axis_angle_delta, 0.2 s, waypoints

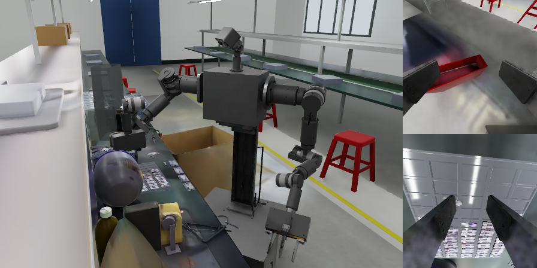R 442 -395 49, -4 2 -100, -82 56 4, 42. L 569 400 -100, 75 1 -66, 0 -100 -1, 86. Base. Head -43 49. Camera 1559 585 730, -83 -44 -34, -46 89 0

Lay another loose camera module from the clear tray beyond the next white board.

right position: 3.1 -1.5 -1.0; rotation: -0.08 -0.14 -0.99 15.9; gripper: 4.1
left position: 0.0 0.0 0.0; rotation: 0.98 -0.21 0.03 0.1
base: 0.0 0.0 0.1
head: 0.1 -0.1
